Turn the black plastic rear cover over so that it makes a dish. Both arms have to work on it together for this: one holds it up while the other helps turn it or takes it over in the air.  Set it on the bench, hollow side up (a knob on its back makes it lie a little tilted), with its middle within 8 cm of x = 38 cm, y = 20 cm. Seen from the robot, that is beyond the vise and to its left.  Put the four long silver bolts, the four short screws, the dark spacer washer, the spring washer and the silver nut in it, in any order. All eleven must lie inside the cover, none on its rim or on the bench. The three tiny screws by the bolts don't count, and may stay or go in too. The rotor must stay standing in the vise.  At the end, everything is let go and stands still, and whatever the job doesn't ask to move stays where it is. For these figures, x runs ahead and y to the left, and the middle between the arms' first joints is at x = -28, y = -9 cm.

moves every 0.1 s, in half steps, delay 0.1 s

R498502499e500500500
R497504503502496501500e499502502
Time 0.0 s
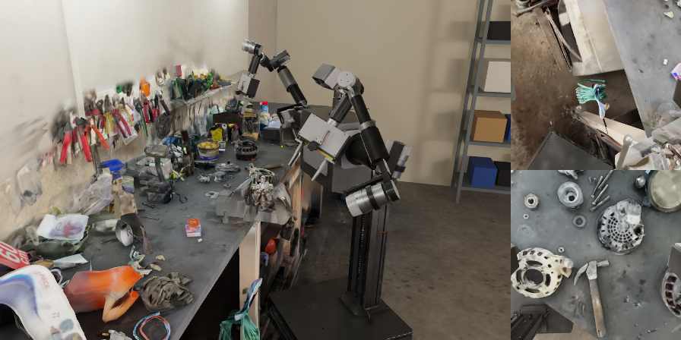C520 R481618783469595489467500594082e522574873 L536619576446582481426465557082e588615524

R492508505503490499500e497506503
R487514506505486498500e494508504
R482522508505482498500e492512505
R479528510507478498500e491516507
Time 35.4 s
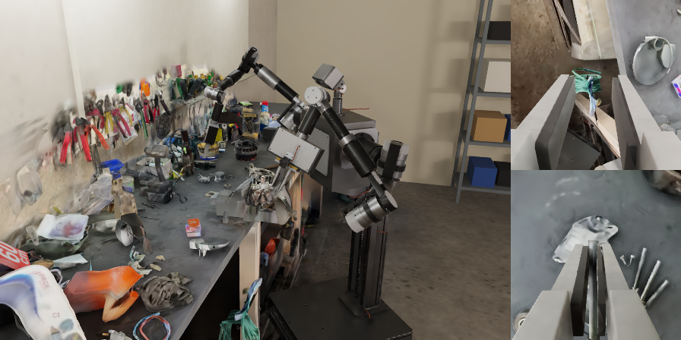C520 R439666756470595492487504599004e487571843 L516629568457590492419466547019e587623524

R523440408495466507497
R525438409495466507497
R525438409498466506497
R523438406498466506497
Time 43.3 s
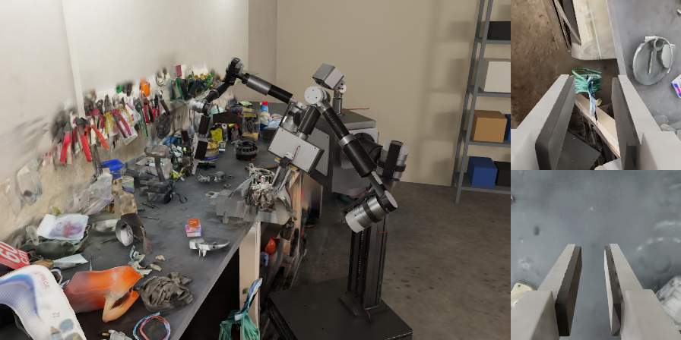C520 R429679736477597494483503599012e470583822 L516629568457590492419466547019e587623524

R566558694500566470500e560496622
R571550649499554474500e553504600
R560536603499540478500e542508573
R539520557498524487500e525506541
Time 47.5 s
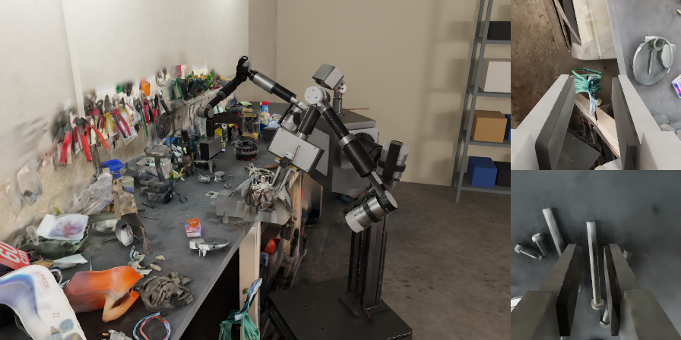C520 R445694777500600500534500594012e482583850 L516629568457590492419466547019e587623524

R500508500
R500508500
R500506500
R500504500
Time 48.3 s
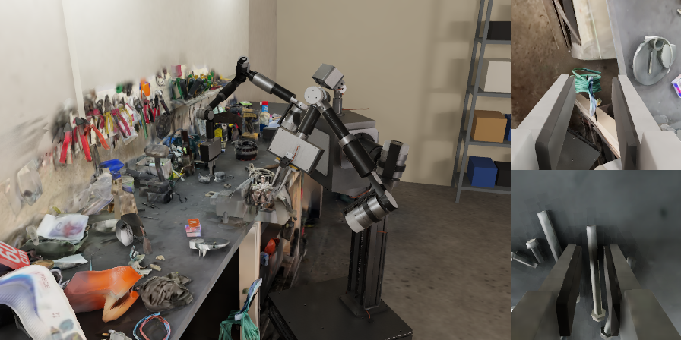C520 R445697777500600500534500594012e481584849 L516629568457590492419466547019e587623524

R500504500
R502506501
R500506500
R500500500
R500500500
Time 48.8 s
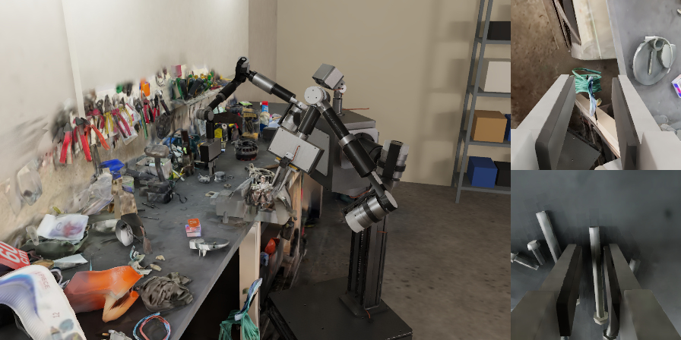C520 R445697777500600499534501594012e481584849 L516629568457590492419466547019e587623524

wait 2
R500484500
R500464500
R500474500
R498492499
hold
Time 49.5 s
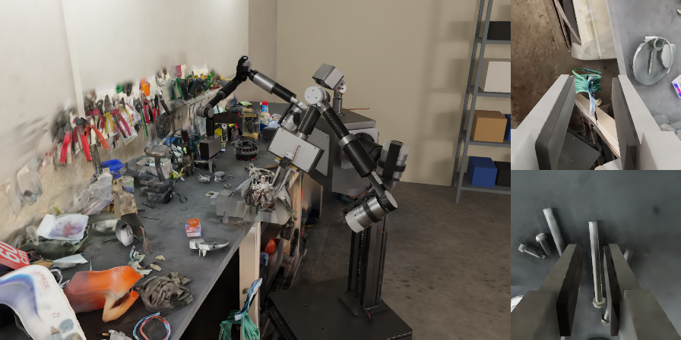C520 R445694777500600500534500594012e482583849 L516629568457590492419466547019e587623524

hold
R500504500500498500500
R501508503
R501506503
R499506502
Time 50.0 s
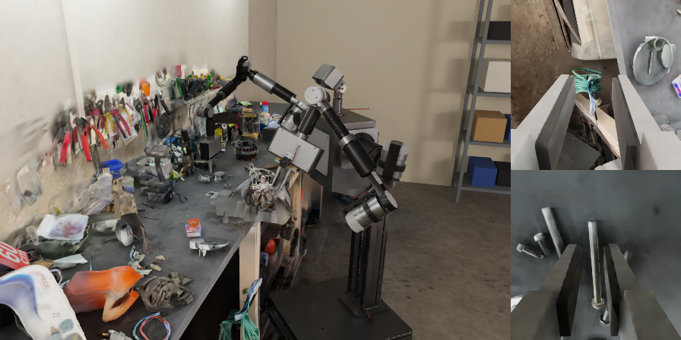C520 R445694777500600500534500594012e482583849 L516629568457590492419466547019e587623524

R498506499
R500506500
R502506501
R500506500
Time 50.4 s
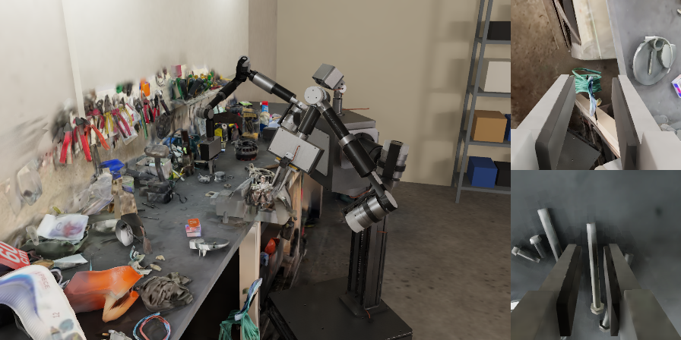C520 R445695777500600500534500594012e482583849 L516629568457590492419466547019e587623524

R500506500
R500506500
R500504500
R500504500
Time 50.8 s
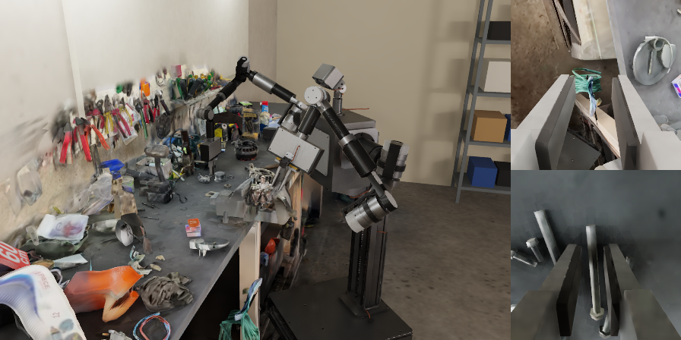C520 R445696777500600500533500594012e481584849 L516629568457590492419466547019e587623524

R500504500
R500506500
R500506500
R500506500
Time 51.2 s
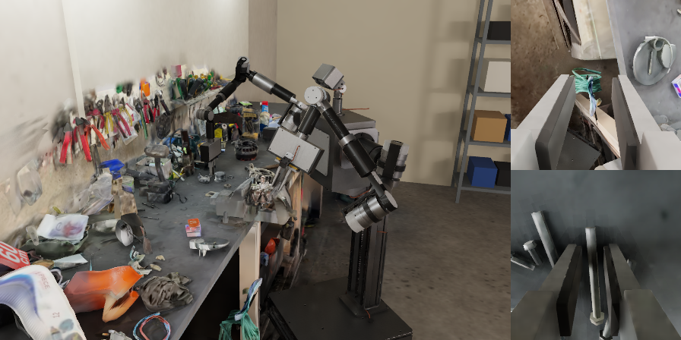C520 R445697777500600500534500594012e481584849 L516629568457590492419466547019e587623524

R500504500
R500504500
hold
hold
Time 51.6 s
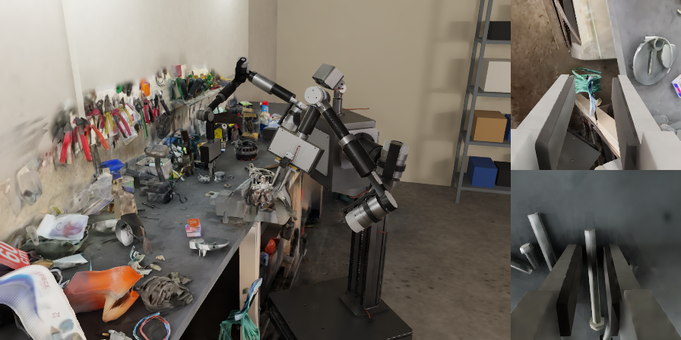C520 R445698777500600500534500594012e481584849 L516629568457590492419466547019e587623524

hold
hold
R500500500500500500488
R500500500500500500488
R500500500500500500495
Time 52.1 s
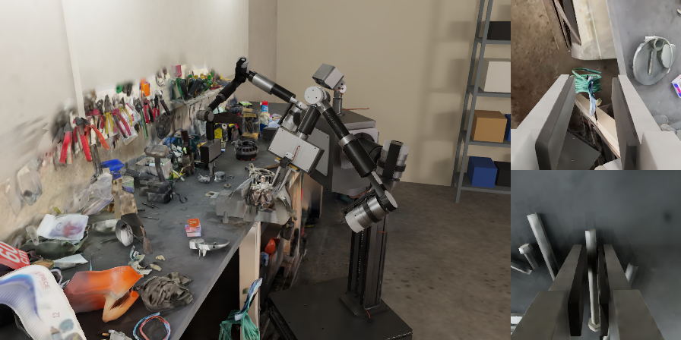C520 R445698777500600500534500594006e481584849 L516629568457590492419466547019e587623524

R500500500500500500495
R500500500500500500495
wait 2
R500476500
R500452500
R501424481495484507495
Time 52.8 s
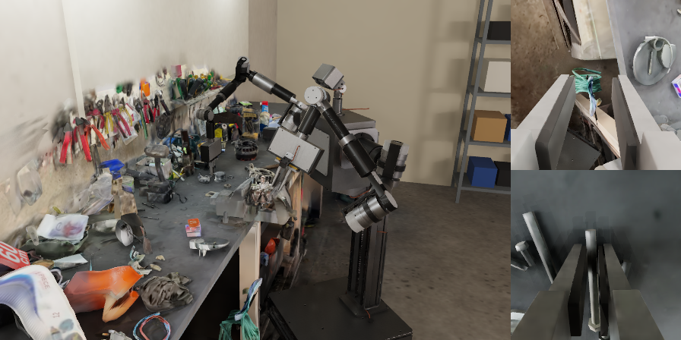C520 R445696778501600500534499594006e482583849 L516629568457590492419466547019e587623524

R500404464493468512495
R502406441495464515495
R504416425495464515495
R508426414495464515495
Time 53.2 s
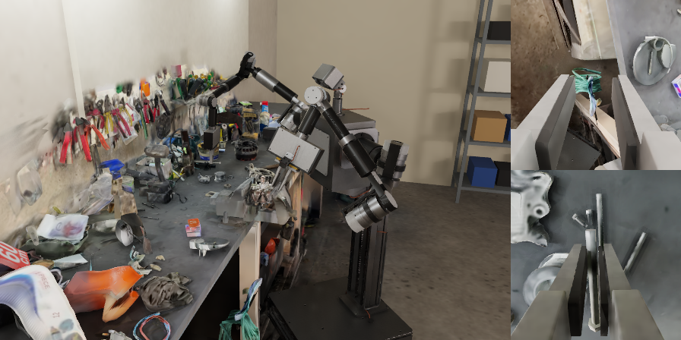C520 R446678769493600496513505599006e486578849 L516629568457590492419466547019e587623524

R508432409495464515495
R508438407495464513495
R509438405495464513495
R509438405495464515495
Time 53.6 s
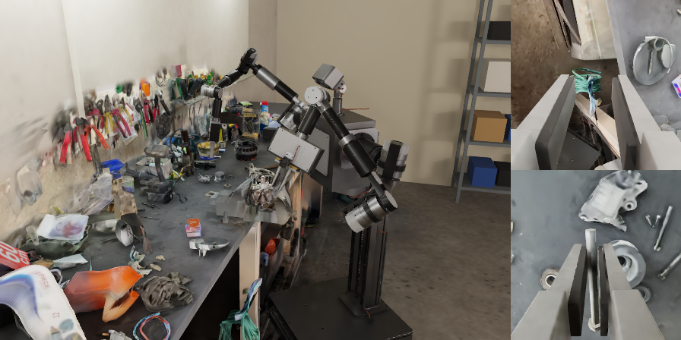C520 R448664750485598489485509598006e485572841 L516629568457590492419466547019e587623524

R509438405495464515495
R509438405495464513495
R509438405495464513495
R509438405495464515495
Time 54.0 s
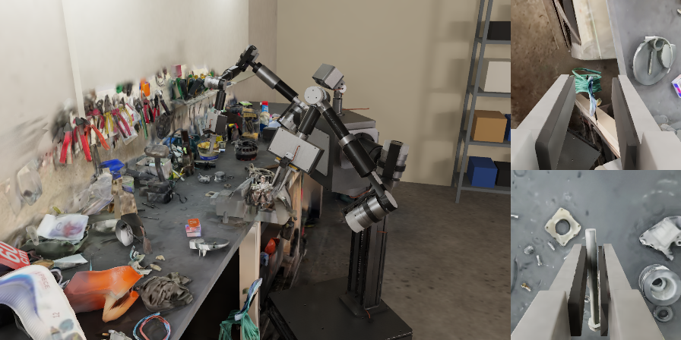C520 R449651730479596480458510590006e483567831 L516629568457590492419466547019e587623524

R511438406495464515495
R511438406495464513495
R511440406495464513495
R511440404495464513495
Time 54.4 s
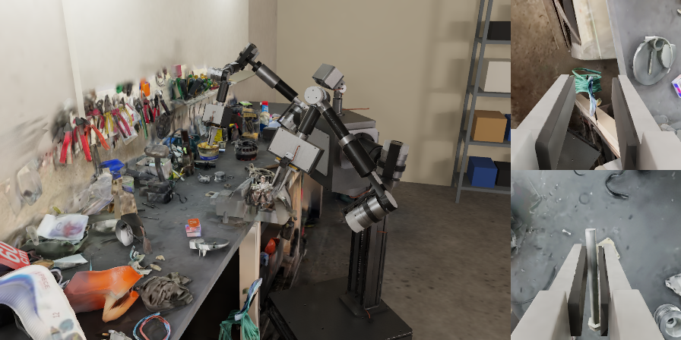C520 R451637710476592470435507575006e482564821 L516629568457590492419466547019e587623524

R510440403495464513495
R510440403495464513495
R511440406495464513495
R509466446497480508495
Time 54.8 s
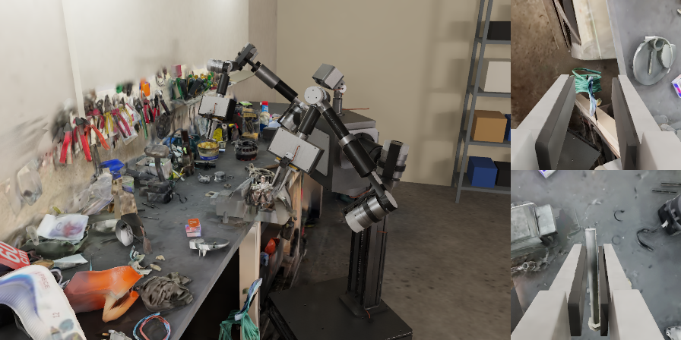C520 R453624690476588460416502555006e480563809 L516629568457590492419466547019e587623524

R504492484
hold
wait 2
R495504485499498502495e495504490
R478518443496496505495e480520455
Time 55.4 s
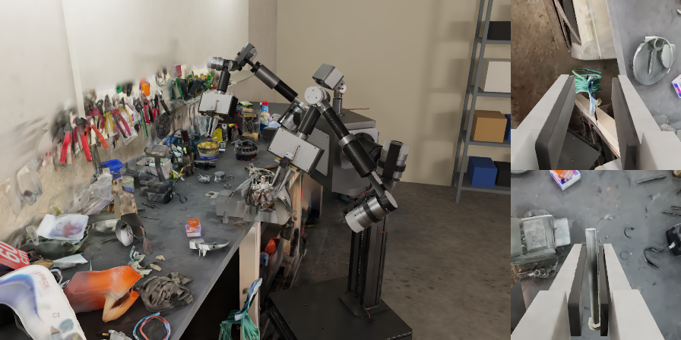C520 R454621685477588458413501549006e479564803 L516629568457590492419466547019e587623524

R464542389493494508495e464544410
R461568339491490512495e454572370
R469594304489488513495e456602341
R489620283486486510495e469628329
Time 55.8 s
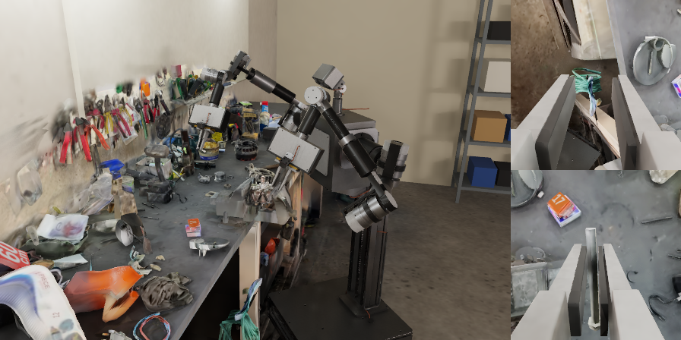C520 R444631659471583451411496546006e473575784 L516629568457590492419466547019e587623524

R517640278483486505495e489648326
R545654289485486501495e514660333
R568656312485488499495e538660348
R583650341489492496495e555646371
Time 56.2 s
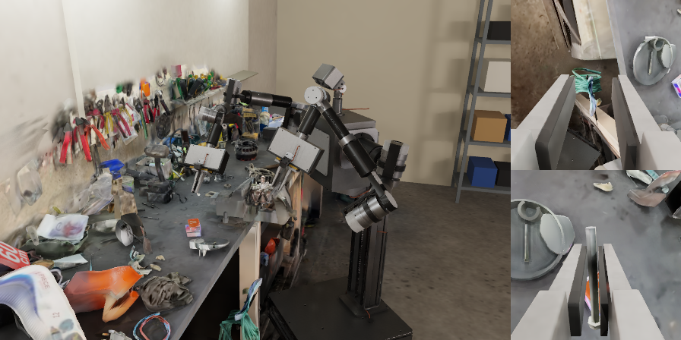C520 R447659615472574439408496538006e472604751 L516629568457590492419466547019e587623524

R588630376491494495495e563622397
R578600414493496495495e556588427
R552560451e538552459
R524524481e517520483
